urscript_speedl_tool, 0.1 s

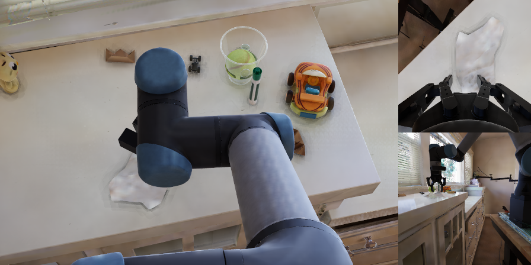R -55 956 443, 1 100 -1, -88 1 48, 55. Camera 1004, 0 89 46, 100 0 0

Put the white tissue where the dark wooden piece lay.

speedl(in_tool([0.002, -0.002, -0.070, 0.00, 0.00, 0.00]), a=5)
rq_move(89)
